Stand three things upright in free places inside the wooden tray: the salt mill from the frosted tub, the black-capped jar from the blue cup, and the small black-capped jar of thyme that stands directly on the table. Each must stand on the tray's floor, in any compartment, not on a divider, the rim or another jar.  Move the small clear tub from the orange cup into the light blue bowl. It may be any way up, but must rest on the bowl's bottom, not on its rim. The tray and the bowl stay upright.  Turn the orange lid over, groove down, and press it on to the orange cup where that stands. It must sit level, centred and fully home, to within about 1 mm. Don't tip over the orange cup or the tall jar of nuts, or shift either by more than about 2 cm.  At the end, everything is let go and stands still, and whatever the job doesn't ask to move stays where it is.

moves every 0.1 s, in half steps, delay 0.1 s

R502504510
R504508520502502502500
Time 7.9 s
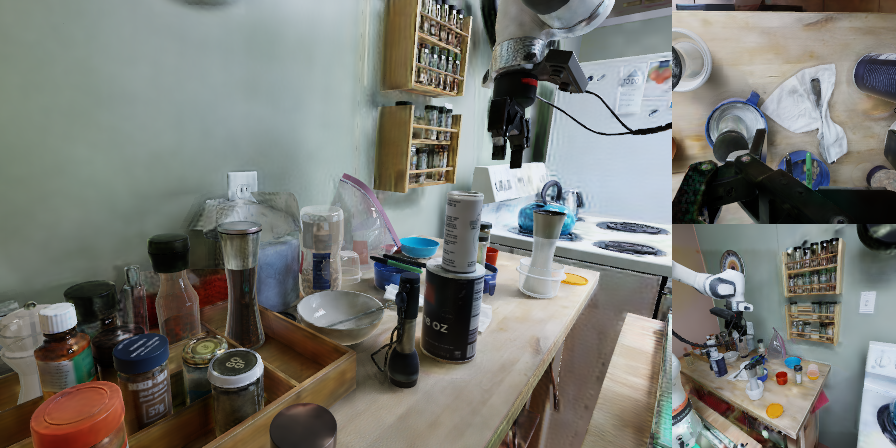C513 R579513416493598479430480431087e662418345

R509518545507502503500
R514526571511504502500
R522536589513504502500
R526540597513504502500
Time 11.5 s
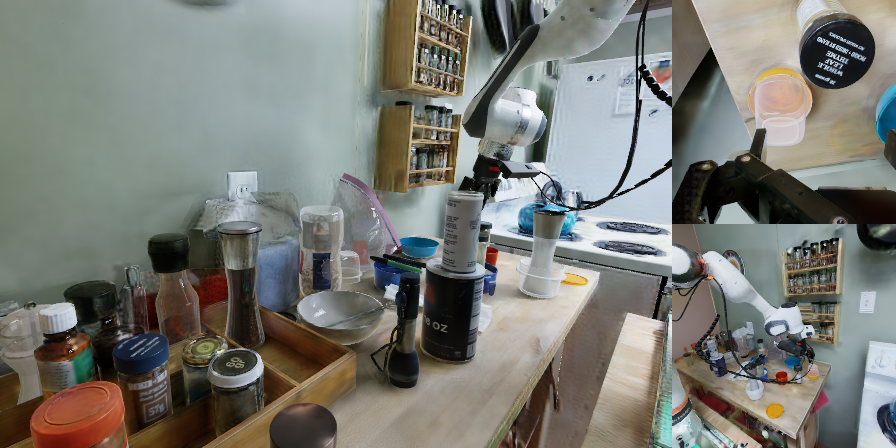C513 R599551510481595526417498445087e624427397

R503514556509500502500
R504512548509500502500
R502508542507500503500
R503506536507500503500
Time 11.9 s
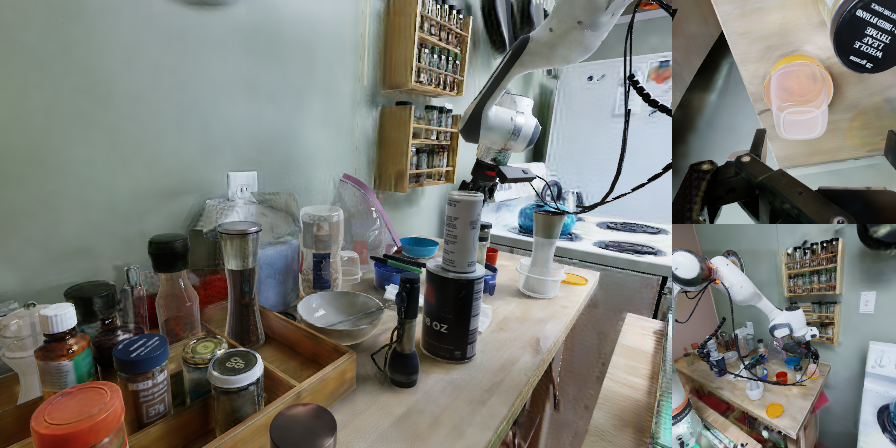C513 R599553515481594528416499446087e623429401

R502504532507500503500
R502504532506500501500
R502506530
R502506528
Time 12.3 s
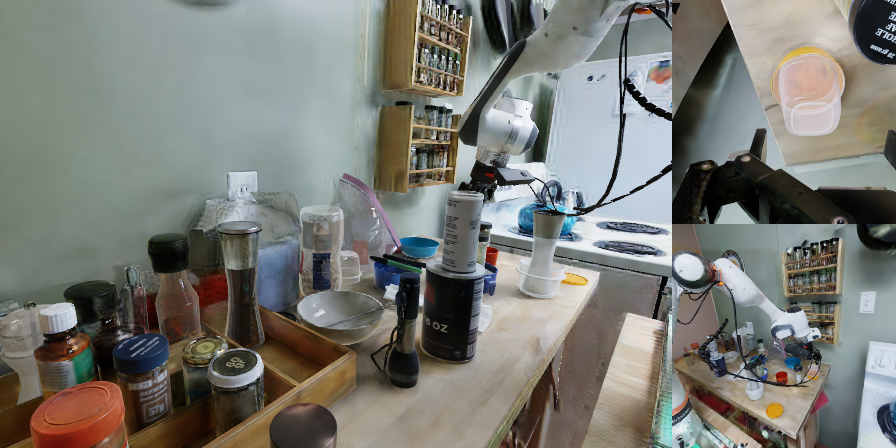C513 R600554519481594530416500446087e622431404

R501504524
R502500520
R501498516
R501498514
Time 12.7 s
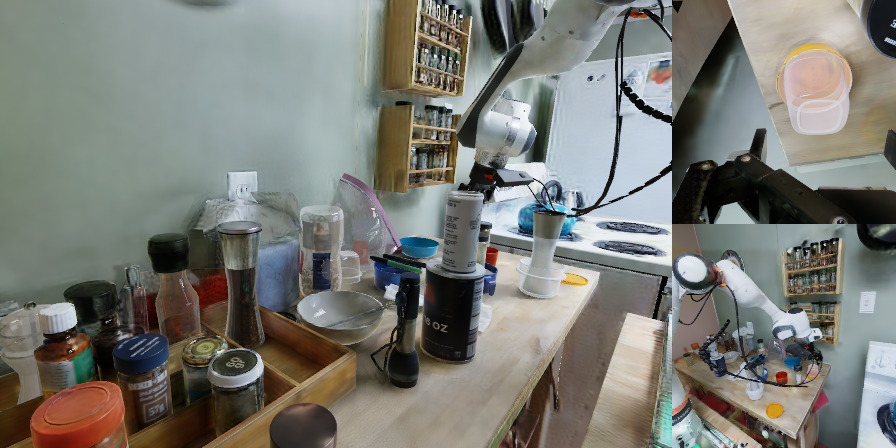C513 R600555520481594530416500446087e622432405

R500498512
R500498512
R500498510
R499500506
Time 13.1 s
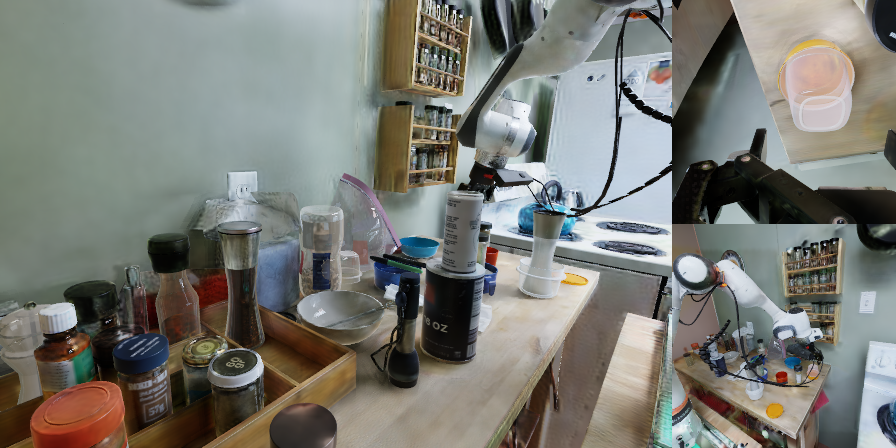C513 R600555521481593531416500446087e622432405

R499500504
hold
hold
hold
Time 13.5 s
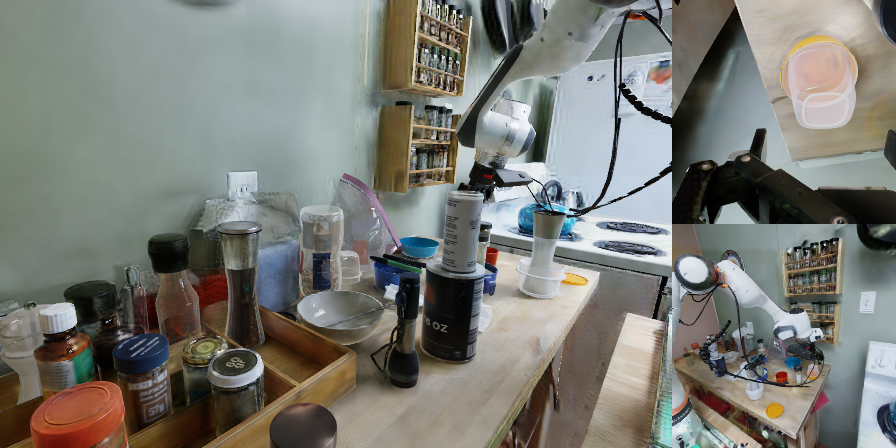C513 R600555522480593531416500446087e622433406

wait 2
R498512500
R496526501
R495542503
R495550505
R495550507
R495542507
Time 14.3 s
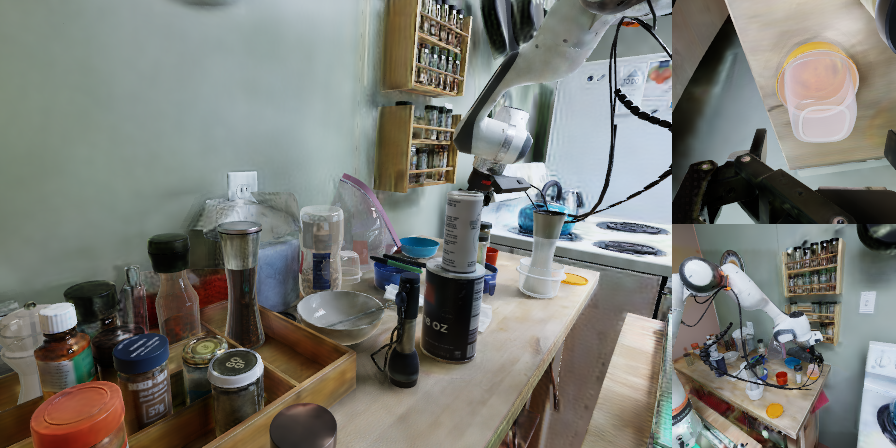C513 R599561522480593531416500446087e621435409

R495532507
R495518507
R495514507
R497512505
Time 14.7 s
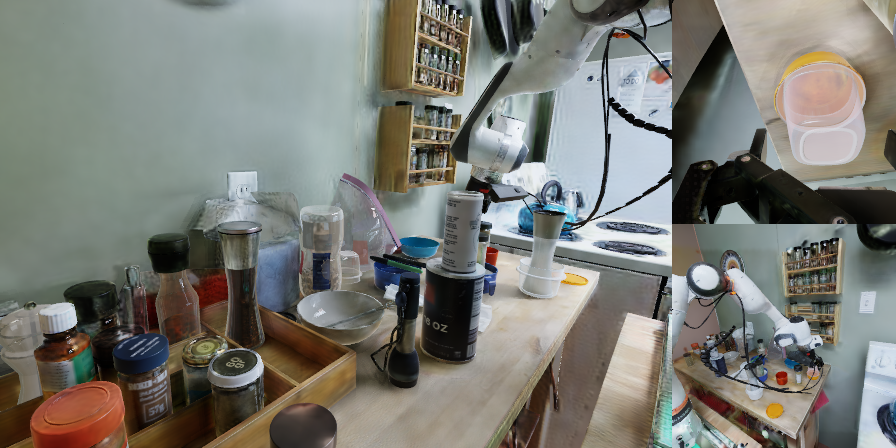C513 R599566522481593531416500446087e620438411

R497516505
R497518505
R497518505
R499512504
